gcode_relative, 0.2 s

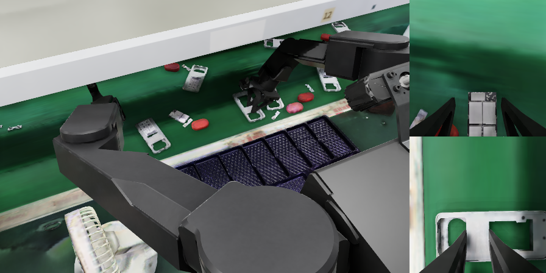R 554 -142 23, 3 43 -90, 100 0 3, 27. L 679 324 30, 58 9 -81, 15 -99 0, 57. Camera -59 288 747, 59 -25 -77, -39 -92 0

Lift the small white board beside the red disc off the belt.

T1 G91 G1 X0.0 Y0.0 Z0.0 A0.0 B0.0 C0.0 S21.0
T2 G91 G1 X-0.7 Y-0.2 Z-1.0 A0.0 B0.0 C0.0 S58.5
